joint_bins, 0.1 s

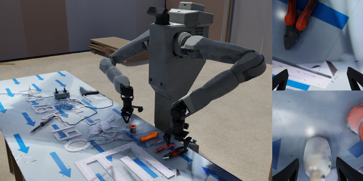R joints -52 -37 91 114 33 -35 80, 363 -13 45, 1 0 -100, 71 70 0, 55. L joints 54 92 -86 -111 -37 -36 51, 372 499 99, -1 0 -100, -42 91 0, 90. Torso joints -71. Base. Head 0 54. Camera 1240 1434 877, -51 -79 -34, -84 55 0

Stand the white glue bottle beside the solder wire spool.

128 128 128 128 128 129 128 161 128 128 128 128 128 128 128 254 128 128 128 128 128 128
